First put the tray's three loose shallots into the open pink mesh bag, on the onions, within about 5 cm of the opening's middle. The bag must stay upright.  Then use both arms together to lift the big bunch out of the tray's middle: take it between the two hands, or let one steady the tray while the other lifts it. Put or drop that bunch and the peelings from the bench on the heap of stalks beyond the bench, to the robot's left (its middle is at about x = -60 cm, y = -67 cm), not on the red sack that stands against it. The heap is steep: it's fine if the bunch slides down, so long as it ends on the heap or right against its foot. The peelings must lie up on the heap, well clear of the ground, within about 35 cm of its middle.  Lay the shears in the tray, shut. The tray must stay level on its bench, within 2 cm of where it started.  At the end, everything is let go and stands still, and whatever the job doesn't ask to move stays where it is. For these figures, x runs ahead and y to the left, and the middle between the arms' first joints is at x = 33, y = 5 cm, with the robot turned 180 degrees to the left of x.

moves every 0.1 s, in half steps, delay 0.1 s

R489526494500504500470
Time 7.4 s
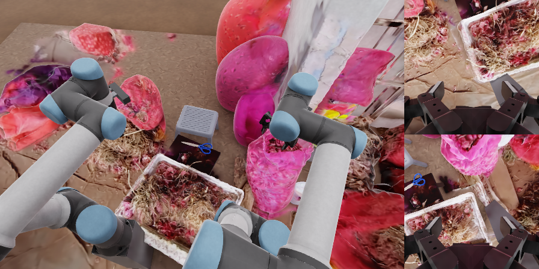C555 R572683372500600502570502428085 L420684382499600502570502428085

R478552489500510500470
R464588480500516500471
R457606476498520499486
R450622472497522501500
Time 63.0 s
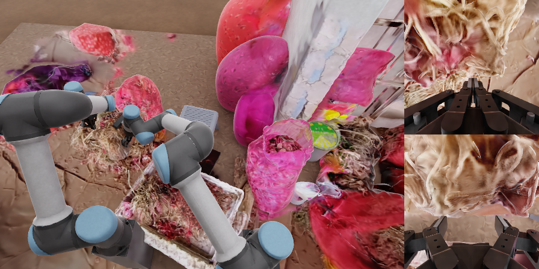C555 R403784432476597506542505591070 L349775448500600493468493405001

R468510515508498502500 L500536506501500496499
R468510515507498504500 L500534506504500495499
R468508515507498504500 L500534506
R468508515509498505500 L500536506501502496499
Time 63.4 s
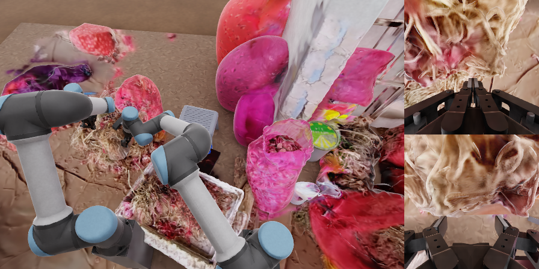C555 R401789434477597508542503591070 L347779451500600495469496405001

R468508515507498504500 L500536506
R470500509507498504500 L503528503501502496499
R470500509507498504500 L503528503
R469502511507498504500 L501530504501502496499
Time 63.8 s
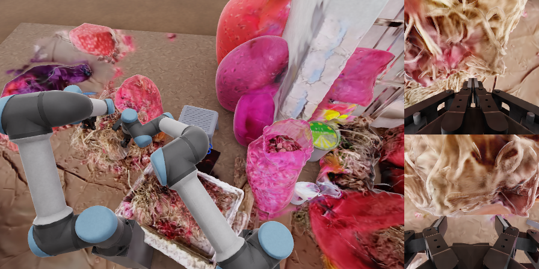C555 R399793436477597511542500591070 L345783453500600497469498405001

R468508515507498504500 L500536506501502496499
R468508515508498502500 L500536506
R468508515508498502500 L500536506501500496499
R466508514507498504500 L500536506501500496499
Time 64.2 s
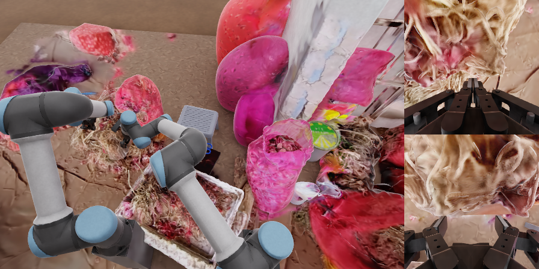C555 R397797439477596513542498591070 L343787455501600500468500405001

R467508512507498504500 L501536504504502495499
R472502510507498504500 L506530502
R472500510507498504500 L506530502
R469502511507498504500 L505530504499500496499
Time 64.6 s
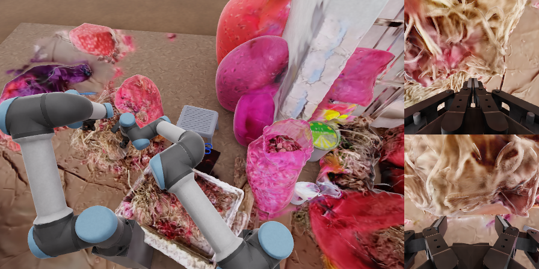C555 R394802441477596515542496591070 L341791457501600503468503405001

R466506514507498504500 L500536506501500496499
R466506514510498503500 L500536506503502497499
R466506514510498503500 L502538507
R469506513508498502500 L503536505501502496499
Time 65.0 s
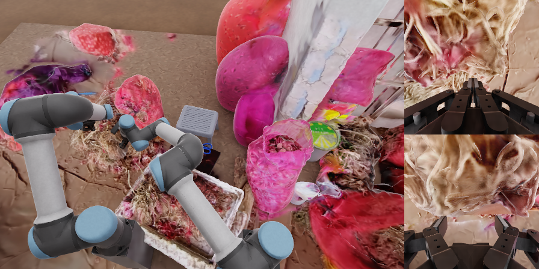C555 R392806444477596518542493590070 L338795459501600505468505405001

R469504513507498504500 L503536505
R470498509505498504500 L506530502501502496499
R470498509507498504500 L506530502
R472496508505498504500 L506528500501502496499
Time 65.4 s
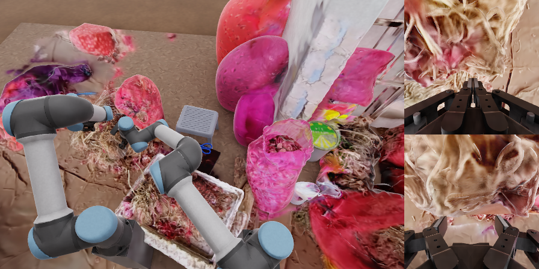C555 R390811446478595520542491590070 L336799462501600508468508406001

R472496508507498504500 L506530500
R473494506505498504500 L509528499
R473492506505498504500 L509526499499502496499
R473492506505498504500 L509526497
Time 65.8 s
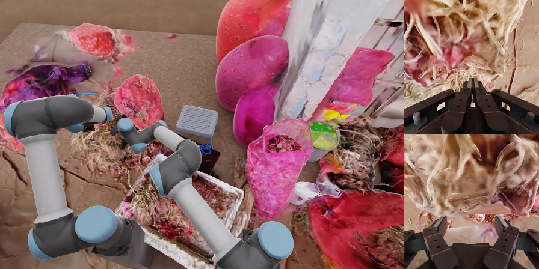C555 R389814448478595522542489590070 L335801463501600509468509406001

R473490504505498504500 L509524497
R473488504505498504500 L509524497
R476486503505496504500 L511522497499500496499
R476486503505496504500 L512522495
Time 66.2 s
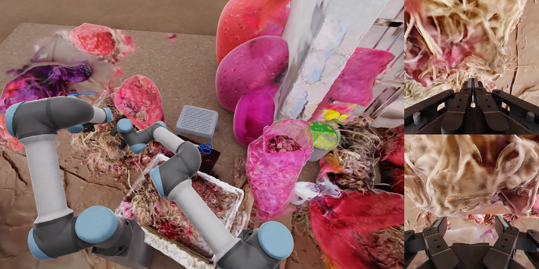C555 R388816449478595523542488590070 L334803464501599510468510406001

R477486501504498506500 L513522494
R474486502504498506500 L513520494
R475484500504498506500 L512520495
R477484501 L512520495
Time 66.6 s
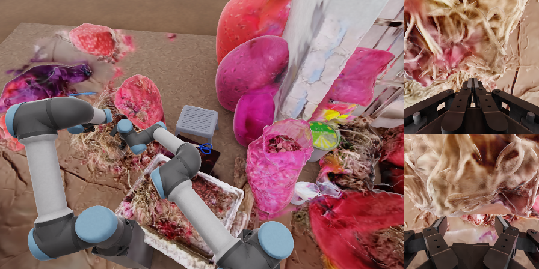C555 R387817450477594524542487590070 L334804464501599511469511406001

R477482501 L514520494
R477484501 L514518494
R477484501 L514518494499502496499
R477482501 L513520494
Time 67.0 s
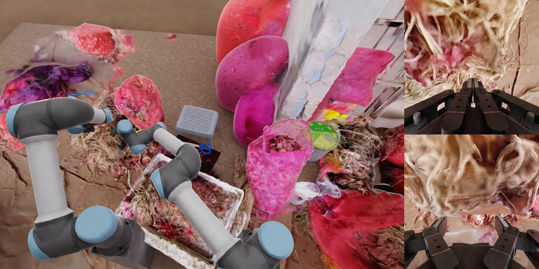C555 R387818450477594524542487590070 L333805465501599511469511406001

R477482501 L513520494
R477482499 L514520494497502495499
R477482499505498504500 L515520492
R477482499505498504500 L515518492
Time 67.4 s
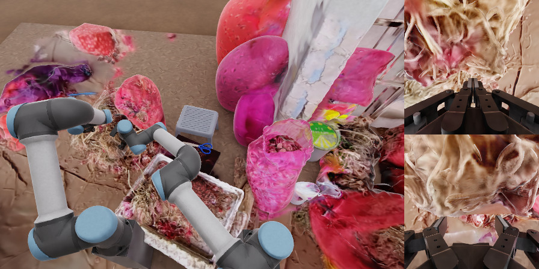C555 R386819451477594524542487590070 L333806465501599512469512406001

R477482501505498504500 L513518494
R477482501 L514518494
R477480499 L515518492
R477478499 L515516492
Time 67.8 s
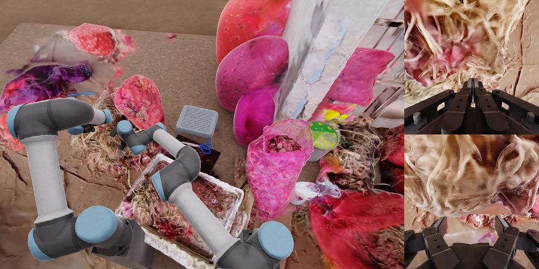C555 R386819451478594525542486589070 L332807466502599513469512406001

R478476497 L515516492
R478478497 L518516491
R480478498 L518516491
R479474500 L516514490
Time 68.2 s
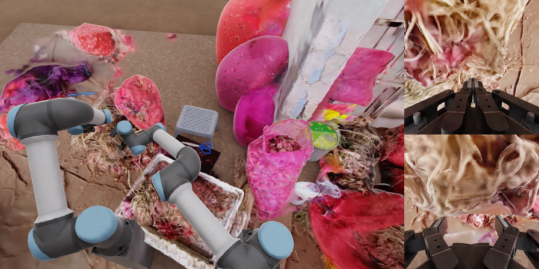C555 R386820451478594525542486589070 L332807466502599513469512406001

R479474500 L517514493
R479474500 L517514493
R479472500 L517514493
R479474500 L517514493
R479472500 L517514493
R479472502503496503500 L515512492
R479472500 L515514492
R479472500503498503500 L517514493
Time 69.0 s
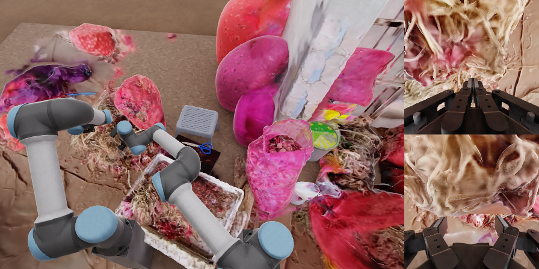C555 R386820451478594525542486590070 L332807465502599512469512406001

R479474500504498506500 L517512493
R479472502504498506500 L516512495
R479472502503498505500 L516512495
R479468502 L516510495
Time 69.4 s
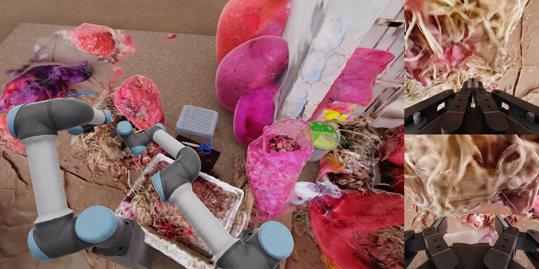C555 R386820451478594525542486590070 L332807465502599512469512406001

R479470502503498505500 L517510493
R479472502504498506500 L517512493
R479470502504498506500 L516510495
R479470502504498506500 L516510495
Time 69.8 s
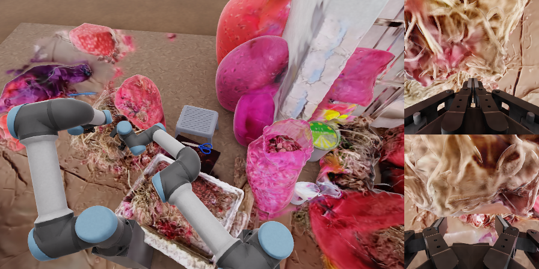C555 R386821451478594525542486590070 L332807465502599512469512406001

R479468502503496505500 L516510495
R479468502503496505500 L516510495
R479468502503498505500 L516510495
R479468502504498506500 L516510495
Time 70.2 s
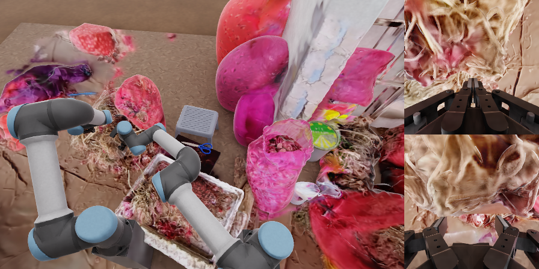C555 R386821450478594524542487590070 L332807465502599512469512406001

R478468503505498504500 L516510495
R478468503505498504500 L516510495
R479468502503498505500 L516510495
R477470499503498505500 L516510495
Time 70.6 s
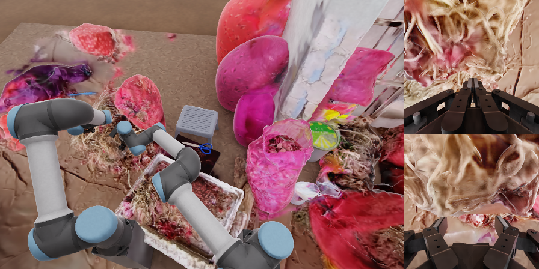C555 R386821451478594525542486590070 L332807465502599512469512406001

R479468502504498506500 L516510495
R480468504505498504500 L516510495
R479470502504496506500 L516510495
R479470502503498505500 L516510495
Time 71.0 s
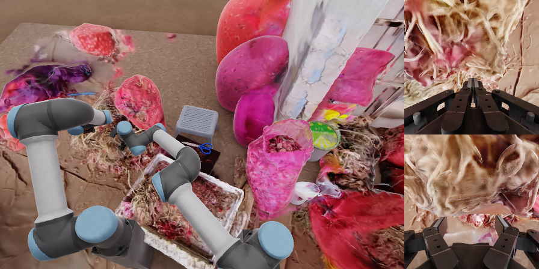C555 R386820451478594525542486590070 L332807465502599512469512406001

R479472502503498505500 L516510495
R479470502503498505500 L516510495
R479472502504496506500 L516510495
R479472502504498506500 L516510495
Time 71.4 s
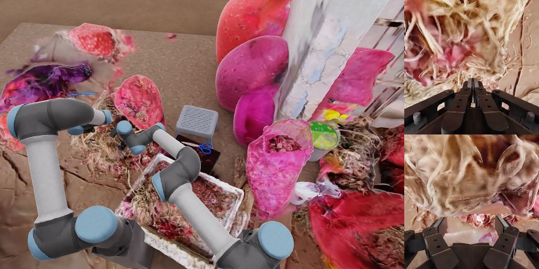C555 R386821450478594525542486590070 L332807465502599512469512406001

R480468504505498504500 L516510495
R480468504 L516510495
R479470502503498505500 L516510495
R479470502503498505500 L516510495
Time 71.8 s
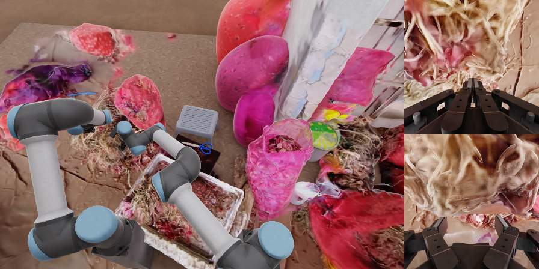C555 R386820451478594525542486590070 L332807465502599512469512406001

R479472500503498505500 L516510495
R479472502504496506500 L516510495
R479470502504498506500 L516510495
R479468502503498505500 L516510495
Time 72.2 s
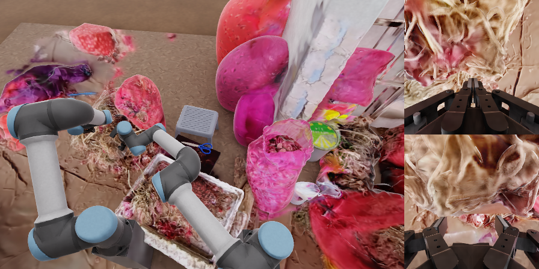C555 R386821450478594525542486590070 L332807465502599512469512406001

R480468502 L516510495
R478468503503496503500 L516510495
R480470504505498504500 L516510495
R480470504504498506500 L516510495
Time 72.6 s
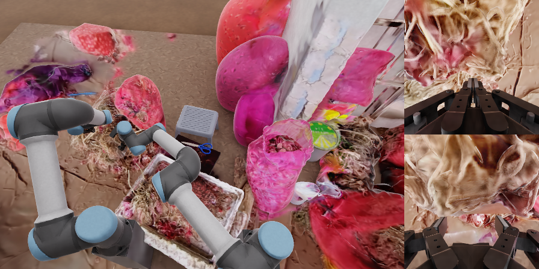C555 R386820451478594525542486590070 L332807465502599512469512406001

R479470500504498506500 L516510495
R479470502503498505500 L516510495
R480468504503498505500 L516510495
R480468504503498505500 L516510495
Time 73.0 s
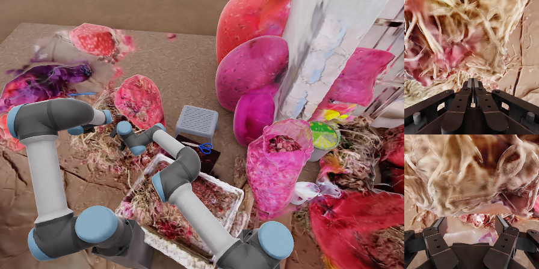C555 R386820450478594525542486590070 L332807465502599512469512406001

R479470502504496506500 L516510495
R480470502504498506500 L516510495
R480468504504498506500 L516510495
R480466504 L516510495
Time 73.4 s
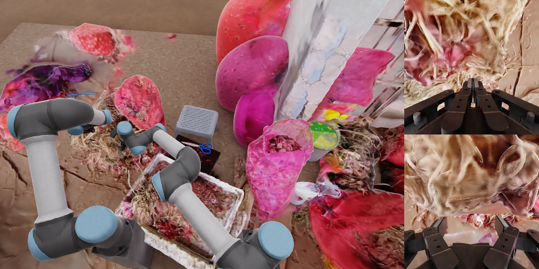C555 R386821450478594525542486590070 L332807465502599512469512406001

R478468503 L516510495
R480468502 L516510495
R494472498 L501506498499502497540
R508476494 L486504504499502497540
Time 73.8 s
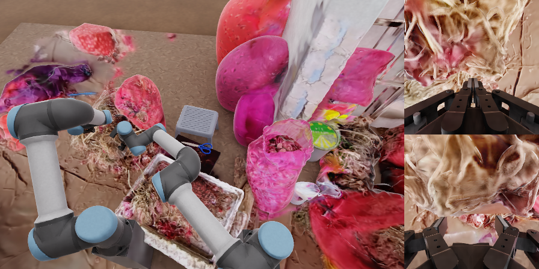C555 R386821450477594525542486590070 L332807465502599512469512406002

R521478492 L473500506499502497540
R529484495 L467498506497502497540
R523460493 L477476501498502499539
R515436492 L490454499498500499526
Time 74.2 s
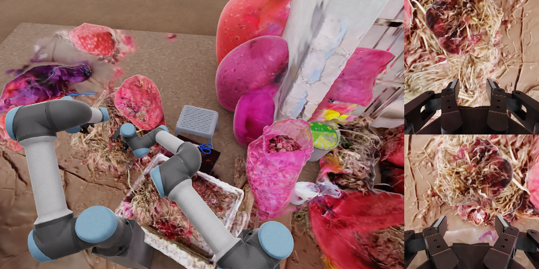C555 R390820447476594526542486590070 L328806467503599512468512406047

R515394486 L502434494500500500513
R520376477 L503426497
R542360467500500500500 L518428495500502500500
R558360462 L533430496500504500500
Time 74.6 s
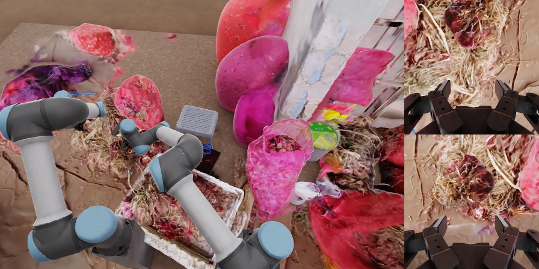C555 R394803443476594526541486590070 L328794467503599512468512406067

R589374459499498497500 L569448493497522501500
R608388459497496495500 L595460491497536503500
R629410459496496494500 L624482487497548503500
R633420459496496494500 L632494488499546504500
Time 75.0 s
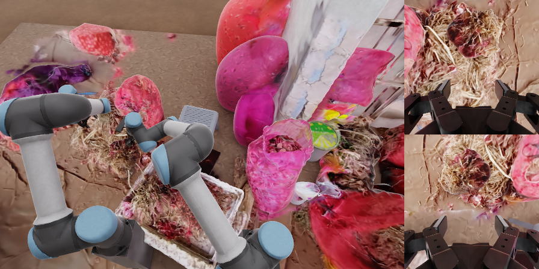C555 R413781433478595523539487591070 L344785465504599509451510414067

R637428460496496494500 L638504488499546504500
R637430460496496494500 L640504488499546504500
R639434458496498494500 L640502488499546504500
R642440455496498494500 L640502488499546504500
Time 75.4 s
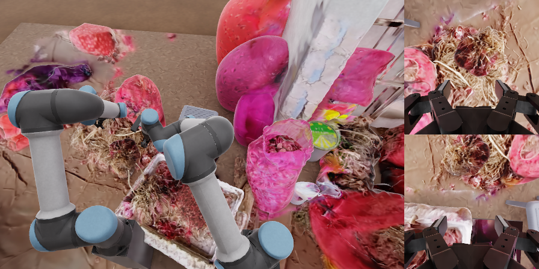C555 R435772426481596519537489592070 L367786463505600507430509429067

R645452454496496494500 L637502485499546504500
R647460453496496494500 L638504481497546503500
R648472451496496494500 L636506474497546503500
R649476449496498494500 L636508470498548506500
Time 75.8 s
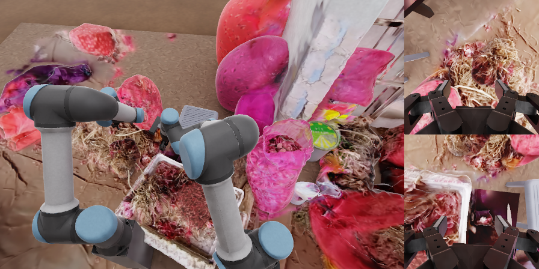C555 R461764417485598515534491594070 L393787461505600505412506452067

R649486449496496494500 L632510460499548504500
R647490448496496494500 L632510456499548504500
R647494448494496494500 L628514448499546504500
R649494447494498494500 L627516444499546504500
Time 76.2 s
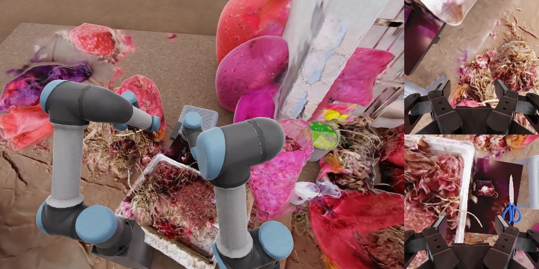C555 R488763407488599511531493595070 L418789453503600502402504481067

R649494447496498494500 L624518439499546504500
R649496447496496494500 L623516436499546504500
R649496447496496494500 L621516436499546504500
R649496447496496494500 L621516436499546504500
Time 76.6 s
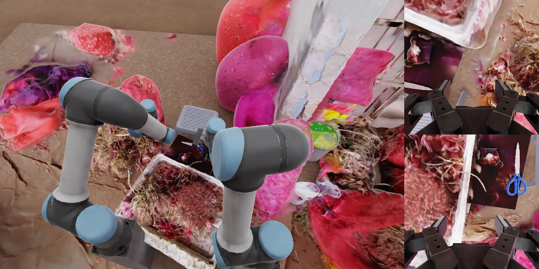C555 R515763397492599507529496596070 L441793442502600500401501510067

R650496445496498494500 L623524438497546503500
R650496445494496492500 L622530440497548503500
R636496449494498492500 L608550452497536503500
R622496455496498494500 L594562463499524502500
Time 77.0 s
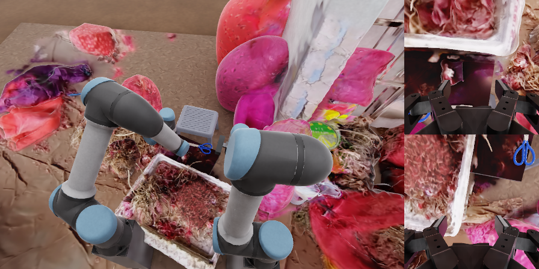C555 R542762387495600503526498596070 L464797431500600499408500538067

R591498466497498497500 L566564479499508502500
R570498472 L546554487
R536498486 L518532495
R517498493 L505514497
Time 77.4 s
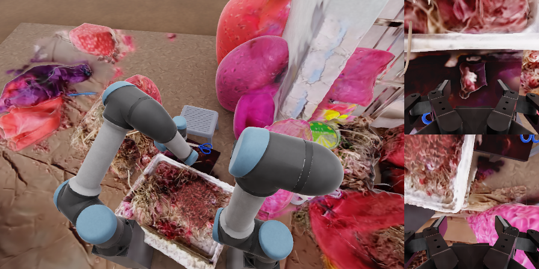C555 R559762380497600501525500597070 L477808427499600498410500544067

hold
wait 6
L499528502
L496586505503500499500
L492636506503500497500
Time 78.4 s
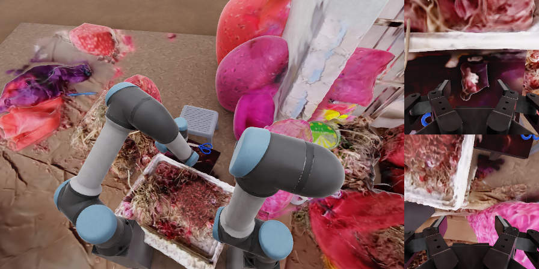C555 R559762380497600501525500597070 L477813428499600499410500544067

L489628501
L492568499
L498518499
hold
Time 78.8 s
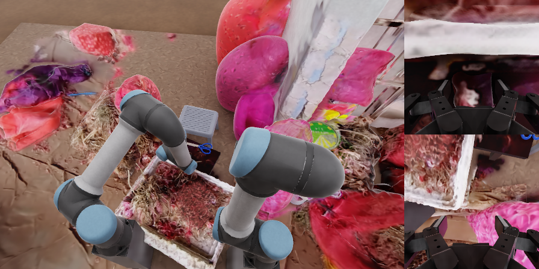C555 R559762380497600501525500597070 L475829428500600500410500545067

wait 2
L500502500
L500504500
hold
L500504500
L500506500
L500506500
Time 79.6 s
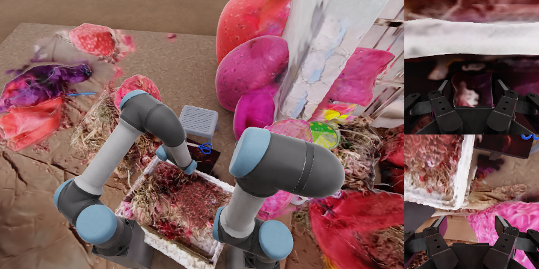C555 R559762380497600501525500597070 L475830428500600500410500544067

L500506500
L500506500
L500504500
L500504500
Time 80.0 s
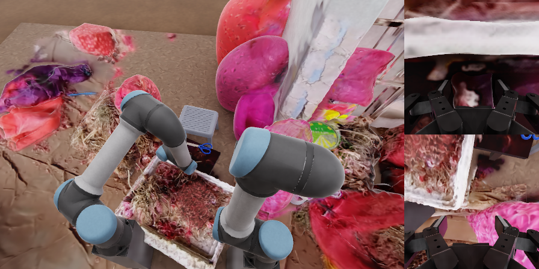C555 R559762380497600501525500597070 L475830428500600500410500544067

L500506500
L500506500
L500506500
L500500500
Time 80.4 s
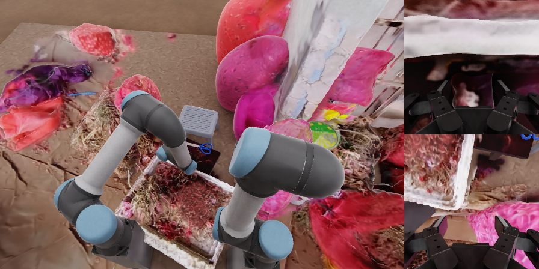C555 R559762380497600501525500597070 L475831428500600500410500544067

hold
hold
L500498500
L499498497
L499496497
L501496498
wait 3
L500496500500500500487
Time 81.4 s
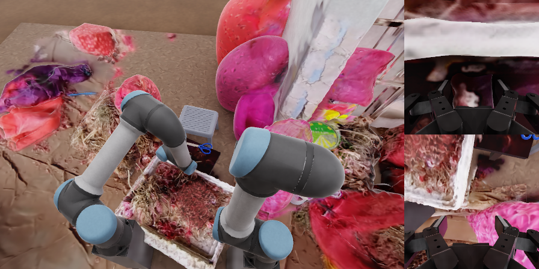C555 R559762380497600501525500597070 L475831428500600500410500544067

L500498500500500500487
L500498500500500500488
L498496499500500500495
L500498500500500500495
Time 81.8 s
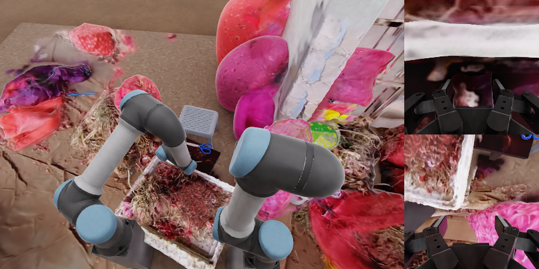C555 R559762380497600501525500597070 L475830428500600500410500544059

L498498499500500500495
hold
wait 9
L496494507500512500490
L489488513500526500490
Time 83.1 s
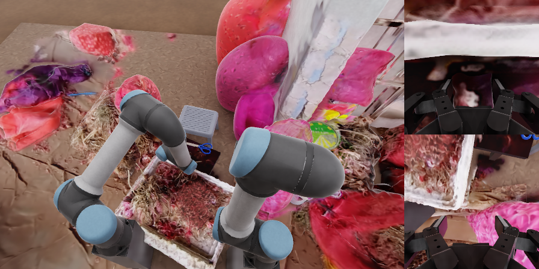C555 R559762380497600501525500597070 L475830428500600500411500545058

L477490533500552500490
L469494545500568500490
L461498557500584500490
L458498558500590500490
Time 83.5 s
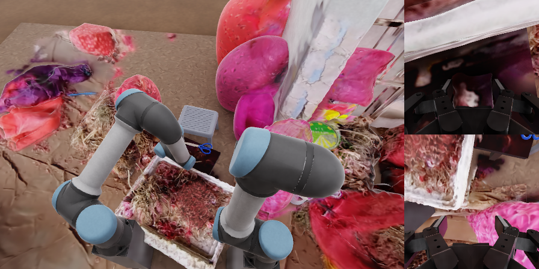C555 R559762380497600501525500597070 L470828434500600500431500572058

L455500561500594500490
L453502561500594500490
L454502559500594500490
L455502557500592500490
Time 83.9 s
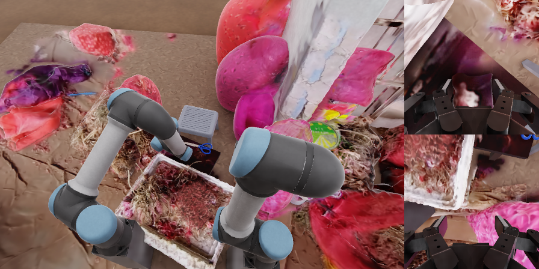C555 R559762380497600501525500597070 L462828445500600500483500599058

L461502550499582502490
L465504545499572502490
L476506530499550502490
L481508519498534499490
